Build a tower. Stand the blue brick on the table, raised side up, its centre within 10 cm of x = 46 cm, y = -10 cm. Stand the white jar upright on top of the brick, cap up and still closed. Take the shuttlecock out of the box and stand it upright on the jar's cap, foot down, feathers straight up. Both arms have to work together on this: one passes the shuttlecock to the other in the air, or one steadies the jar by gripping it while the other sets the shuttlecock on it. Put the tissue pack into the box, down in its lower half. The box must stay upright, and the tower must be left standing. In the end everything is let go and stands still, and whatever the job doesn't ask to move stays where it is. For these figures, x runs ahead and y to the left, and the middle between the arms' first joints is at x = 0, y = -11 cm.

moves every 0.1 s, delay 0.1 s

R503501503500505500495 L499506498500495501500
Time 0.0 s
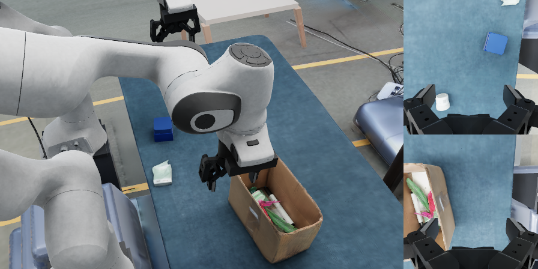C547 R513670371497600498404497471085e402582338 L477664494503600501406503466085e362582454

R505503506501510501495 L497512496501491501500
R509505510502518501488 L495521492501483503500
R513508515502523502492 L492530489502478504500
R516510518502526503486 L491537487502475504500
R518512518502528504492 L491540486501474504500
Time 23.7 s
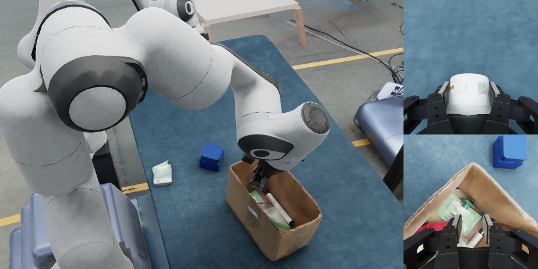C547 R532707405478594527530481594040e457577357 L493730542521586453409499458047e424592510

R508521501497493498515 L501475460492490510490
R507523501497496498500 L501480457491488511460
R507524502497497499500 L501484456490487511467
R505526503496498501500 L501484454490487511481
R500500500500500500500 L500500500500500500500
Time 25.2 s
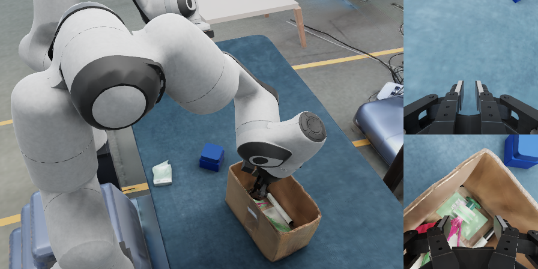C547 R532715404476594524526482595055e462579359 L494721529520582447416486447022e422586501

R500531502493503507500 L488483541509509499523
R501530503492505507500 L486489542511511499528
R503528504492506507500 L486493540510511499516
R503523504493505505500 L489496532509510499514
R504522503494504504500 L491497528508508500511
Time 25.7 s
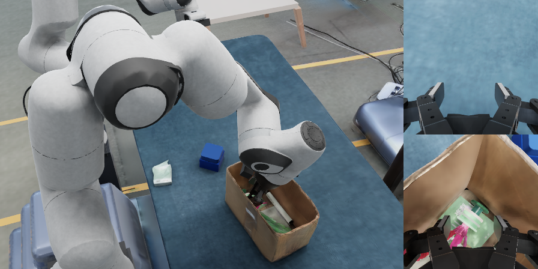C547 R530724403470593521531489594055e468582362 L491716544519587455412495453066e420585501

R504521503494503503500 L493499525508508500509
R504520503495503502500e513511517 L494499522507507501508
R504520503495502501500e513511518 L495499517505506501500
R505519504496502501500 L496500512504504501500
R505520505497502500500 L497501510503504502500
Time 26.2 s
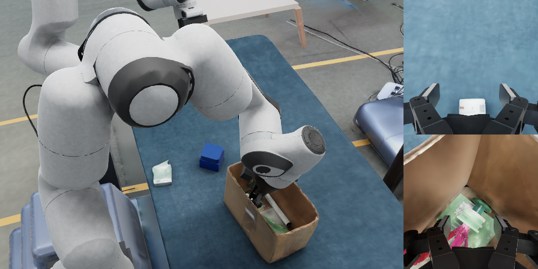C547 R529727403468593519533492594055e471584365 L489715548519589459410499457075e419585501

R506517504498502500500 L497501508503503502500
R507516504 L497501507502503502500
R507516504 L497501507502503502500
R506515504e509510516 L498501507502503502500
R506515504e509510517 L499501505
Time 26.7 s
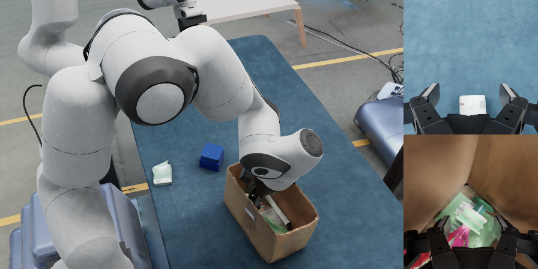C547 R529731403468593519535493593055e472585367 L489715550517590460409499459075e419585501

R506514504 L500501503
R506513504
R506511504 L501502499
R507510503 L501502499
R507509503
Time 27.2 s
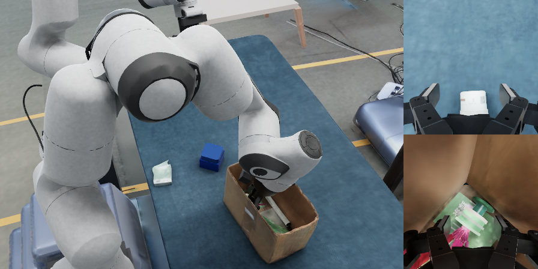C547 R529732403468593519535493593055e473586369 L488715551516591461408499460075e420585502

R507509503
R506508503
R505506503 L500498499
R504503502 L500498499
R502500501
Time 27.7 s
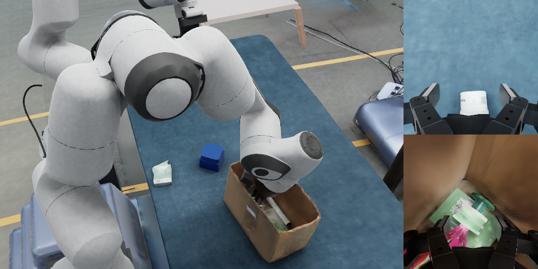C547 R530734404468593518535494594055e474587371 L489716551516590460408499460075e420585502

hold
R500498500
R499498500
R499498500
R498498500
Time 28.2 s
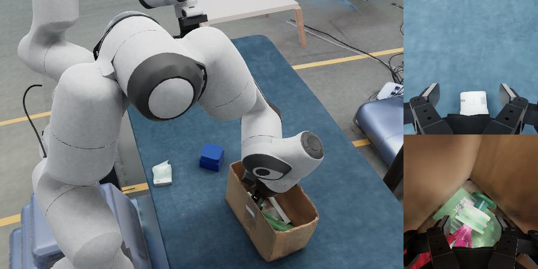C547 R531735404469593518535494594055e475588371 L489716551516590460408498460075e420585502

R498498500
R498498500
R498498500
R498498500
R498498500
R498498500
R498498500
R498498500
R498498500
R498498499
R498498499
R498499499
R498499499
R498500499
hold
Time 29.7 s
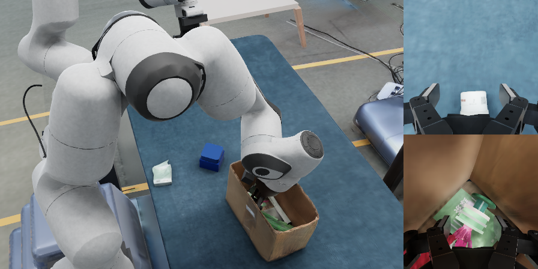C547 R531734404469593518535494594055e475587371 L489715551516590460408499460075e420585502

hold
hold
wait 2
R500501501 L493509508498498498500
R500501503 L487518517496497497500
R499502503 L482526526494496496500
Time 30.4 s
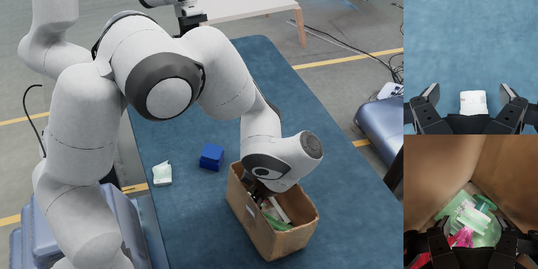C547 R530734404469593518535494594055e474587371 L488716552516590460409498459075e420586503

R499502504 L481532530492496494500
R500502503 L490528525493497493500
R500502502 L504529513494498493500
R500502502e498502508 L515528502496499494500
R501502502e498502509 L519523497497499494500
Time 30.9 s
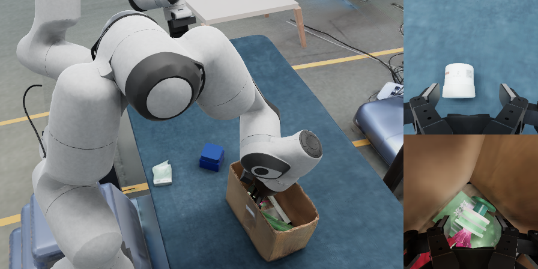C547 R530734405468593518534494594055e474587371 L478724558518588457410496456075e419589509

R500502501 L521522496498499494500
R500502500 L520520498499499494500
R500503499 L518519499500499494500
R500503498 L516518500500499494500
R500503499 L515517499500499494500
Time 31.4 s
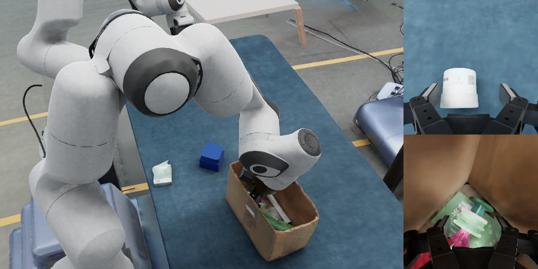C547 R530734406469593518535494593055e473587373 L481729556518588455410496456075e421592512

R501503499 L514516499499499494500
R501502500e499503509 L514516499499499494500
R501502501e499503509 L514515499499499494500
R502501501 L514514499500499494500
R502501502499500500460 L513512500500499494500
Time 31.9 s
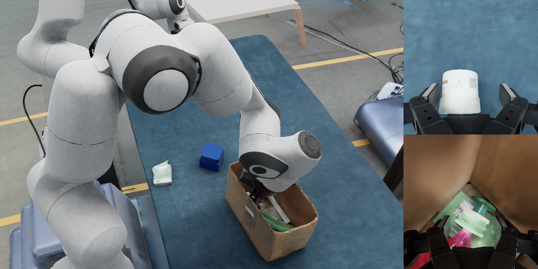C547 R530734405469593518535494594055e473588374 L482733554518587455410496456075e422593513

R502501502500500501460 L513510501500498495500
R503500501500501501460 L512509501500498495500
R503500501500501500460 L512508501500498495500
R503500500500501500460 L511508501500498495500
R502500500500500500460 L511508501499498495500
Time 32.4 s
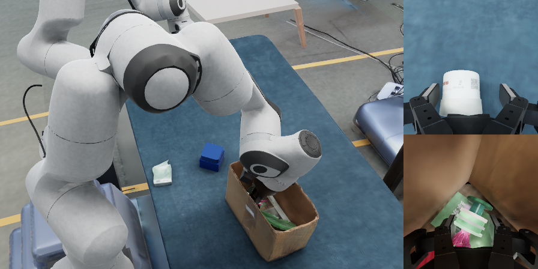C547 R530735405468593518535494594042e473588375 L483733555519588455410497456075e423594514

L509507500499499496500
L506506501499500497500
L504503502
L503500503
L502497504
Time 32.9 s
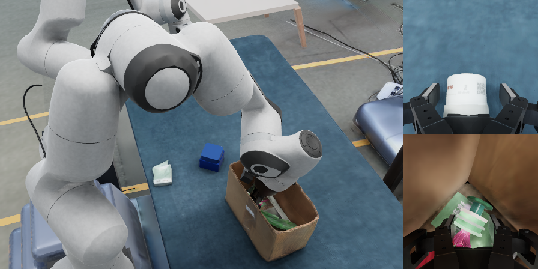C547 R530735405468593518535494594042e473588375 L484736554522587455410499455075e424595515

L501497503
L500498501
hold
L499499498500500500460
L499499498500500500460
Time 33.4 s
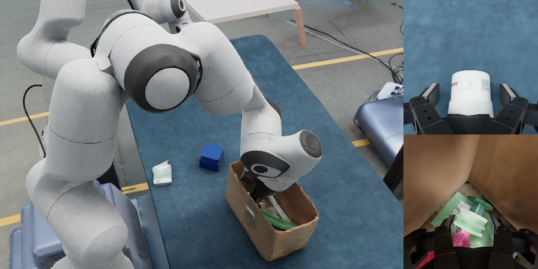C547 R530735405468593518535494594042e473588375 L485735555523587456411500455074e423595515

L499499498500500500460
L499499498500500500460
L498500498500500500460
L498500498500500500460
L498500498500500500460
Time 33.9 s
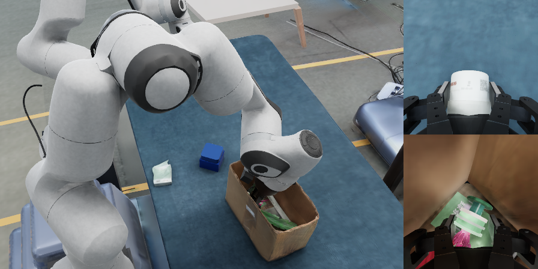C547 R530735405468593518535494594042e473588375 L485735555523587455411500455048e423595515

L498500498
L498500498
L498500498
L498500498
L498500498
L498500498
L498500498
L498500499
L498500499
L499500499
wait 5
R500495500500501500490 L500486500500499501490
R500490500 L501472498499498502490
R500482500500502500490 L502466490497493505490
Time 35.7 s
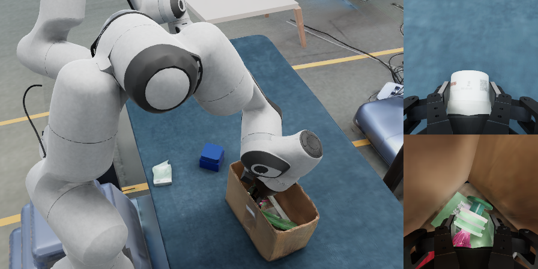C547 R530735405468593518535494594041e473588375 L485735554523586455411500455048e423595514

R499473500 L504464483495488508490
R499460499501503500490 L505469475493484511490
R498450499502503501490 L507476469492481513490
R497443499503503501490 L508481465491480514490
R496440499503502501490 L508484464490479515490
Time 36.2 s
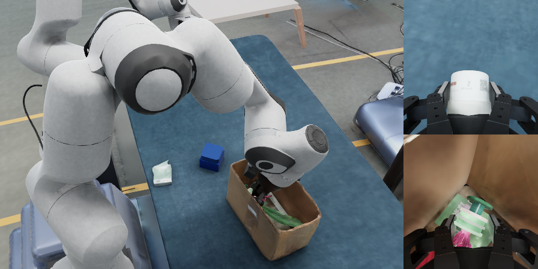C547 R532725405467592520536493593041e469585371 L486725546521585451421486441048e421589508

R495439499503502501490 L508485467491480514490
R494440499502502501490 L507485471492481513490
R493446499502502501490 L506486477493483512490
R493447499 L505486479493484511490
R493448498501502501490 L506486480494484511490
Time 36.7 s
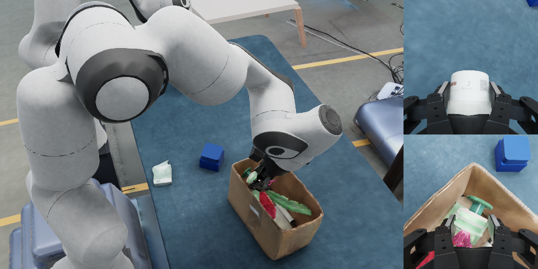C547 R532708405466591524536489593041e462579362 L488723535519582447437469429048e422587503

R493447498 L506486479494485511490
R493446501503498500490 L507485475493483513490
R492445504505494499490 L508484471492482514490
R492457503504494498490 L507485478494485512490
R492470504505491497490 L508485476494485513490
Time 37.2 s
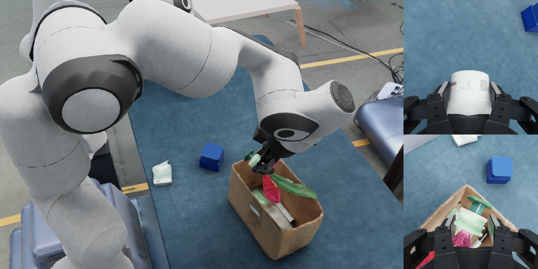C547 R532690406465590526534486593041e455576355 L489721526518580443457454422048e422585499

R492481505506488496490 L508484474493483514490
R491488508508483495490 L509483469492481516490
R491490512509480494490 L509483466491480517490
R491489515510479493490 L509482465491480518490
R490489518511479493490 L510482464492480518490
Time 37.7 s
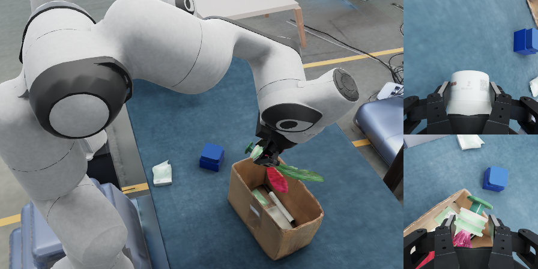C547 R532684408466590528516476596041e452576353 L491718515516577438483441421048e422583495

R489489521512478493490 L510483465492480519490
R489489523514478492490 L510483465492480519490
R488490525515478492490 L510485464492480519490
R488491526517478492490 L509486464492481519490
R487493527517479491490 L509488464492481520490
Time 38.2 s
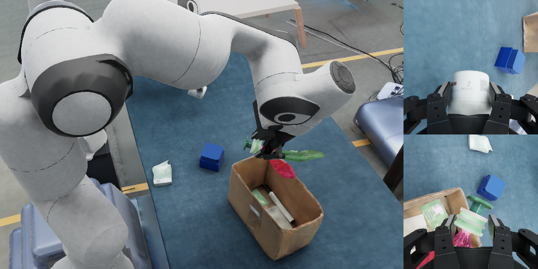C547 R531682413465589530482463591041e452576353 L494714500514573433519432429048e422581490

R487494527517480490490 L509489464492481520490
R486496526517481490490 L510491464492481520490
R484498525517481490490 L510492463492482521490
R482499523518482489490 L510492463492482521490
R480500522518482489490 L511492463492482521490
